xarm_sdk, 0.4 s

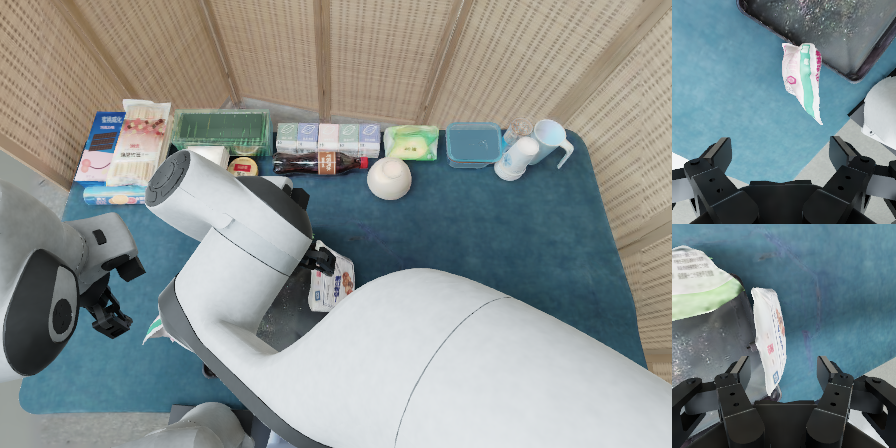R 322 59 218, -3 -41 -91, -14 -90 41, 60. L 236 371 255, -8 13 -99, -78 -63 -2, 85. Camera 166 7 848, 36 2 -93, 7 -100 0
right.set_servo_cartesian([321.9, 58.5, 218.5, 156.0, -1.9, -8.2])
right.set_gripper_position(597)
left.set_servo_cartesian([236.1, 370.9, 255.5, -179.0, 9.0, -50.9])
left.set_gripper_position(849)

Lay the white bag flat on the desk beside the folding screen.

right.set_servo_cartesian([324.8, 72.9, 203.3, 153.7, -0.1, -2.8])
right.set_gripper_position(600)
left.set_servo_cartesian([238.0, 369.6, 254.6, -179.3, 8.4, -50.9])
